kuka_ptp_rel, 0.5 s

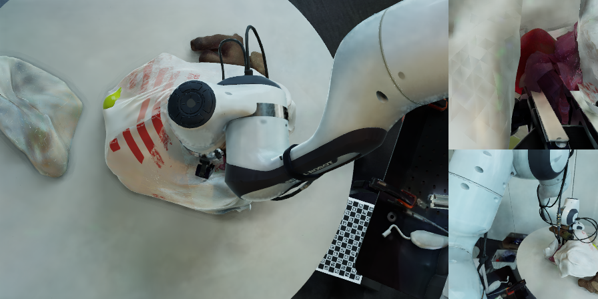R joints 11 34 11 -111 -9 140 18, 555 221 112, -8 -1 -100, -13 99 0, 24. Camera 472 361 1045, 7 -16 -98, -91 -41 0

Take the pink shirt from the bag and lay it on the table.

PTP_REL {A1 0.13, A2 -2.19, A3 -0.06, A4 -0.16, A5 0.90, A6 -1.92, A7 -0.59}
GRIP(0.3)
